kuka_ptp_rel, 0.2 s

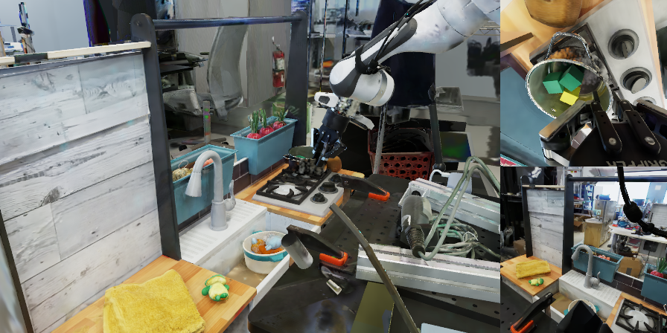R joints -73 75 38 -79 -29 144 -102, 568 -429 193, 27 21 -94, -89 42 -16, 24. Camera 80 676 646, 52 -77 -37, -83 -56 0

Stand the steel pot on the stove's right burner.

PTP_REL {A1 -0.29, A2 -0.43, A3 0.10, A4 -0.45, A5 0.06, A6 -0.08, A7 0.00}
GRIP(24.0)
